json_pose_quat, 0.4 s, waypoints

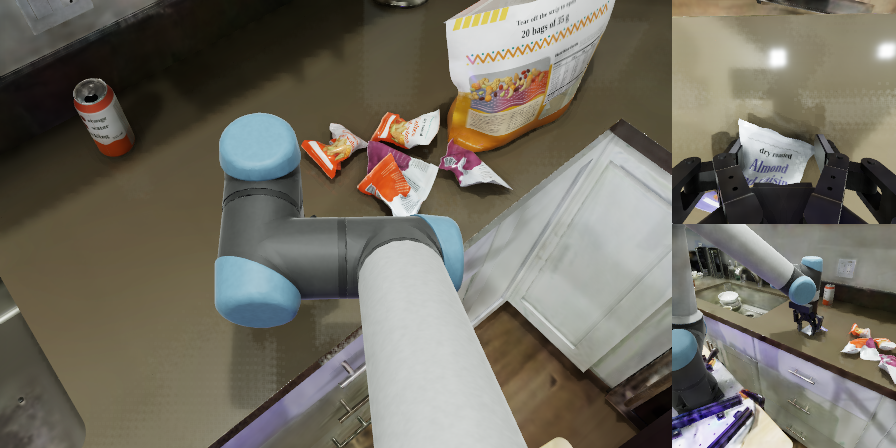R 480 -99 27, 0 1 -100, -15 99 1, 58. Camera 137 1 746, 46 -24 -85, -48 -88 -1
{"arm": {"position": [0.480, -0.099, 0.027], "rotation": [0.002, 0.077, -0.997, -0.003], "gripper": 0.058}}

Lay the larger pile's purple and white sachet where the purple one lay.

{"arm": {"position": [0.480, -0.099, 0.020], "rotation": [0.002, 0.078, -0.997, -0.004], "gripper": 0.085}}
